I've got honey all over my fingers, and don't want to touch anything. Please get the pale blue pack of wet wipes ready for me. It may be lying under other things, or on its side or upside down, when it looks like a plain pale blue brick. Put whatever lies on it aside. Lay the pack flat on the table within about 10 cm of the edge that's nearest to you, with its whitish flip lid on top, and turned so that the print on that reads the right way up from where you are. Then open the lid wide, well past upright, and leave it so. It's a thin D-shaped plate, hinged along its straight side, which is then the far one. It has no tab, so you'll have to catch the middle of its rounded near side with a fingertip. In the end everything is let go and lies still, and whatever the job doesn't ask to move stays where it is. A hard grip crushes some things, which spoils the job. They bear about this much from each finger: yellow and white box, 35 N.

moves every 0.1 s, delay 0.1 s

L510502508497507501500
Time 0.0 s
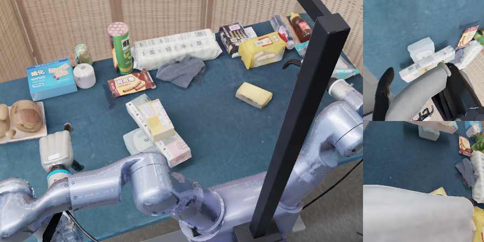C554 R592768479427568496460461583097e647690414 L430763412544574551468460586099e427686336

L520505517495515502500
L525505521494518504500
L524506520494518504500
L524506520494518504500
L523507519494518505500
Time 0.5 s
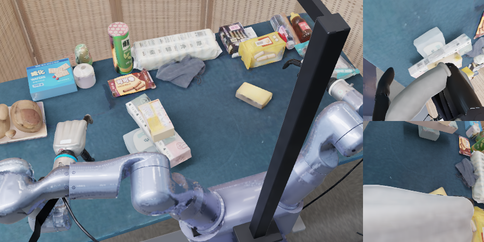C554 R592768479427568496460461583097e647690414 L441765421551580532493467594099e426681344

L523506519495518505500
L522506519495518506500
L523506520496518507500
L523506520496518507500
L523506519496518506500
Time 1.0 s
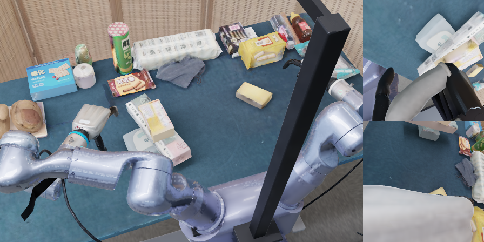C554 R592768479427568496460461583097e647690414 L453768431550586508526476594099e427678357

L523506519497518506500
L523507519498518507500
L523507519498519507500
L523506518498519507500
L523506519499518508500
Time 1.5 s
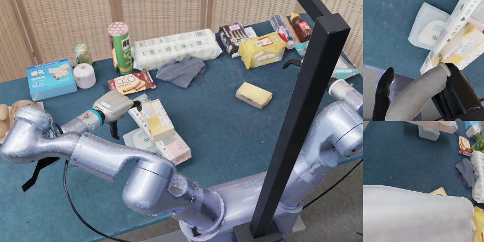C554 R592768479427568496460461583097e647690414 L465771441540591489557485581099e431677372

L523506519500518508500
L522506518500518507500
L513504510500511504500
L512503509500510504500
L513505510500511505500
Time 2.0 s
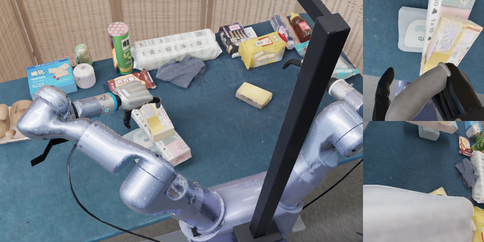C554 R592768479427568496460461583097e647690414 L474773449526594480577493563099e437678385

L516502512501512504500
L508502506500507502500
L506502505501505502500
L507503505500506503500
L508502505500506502500
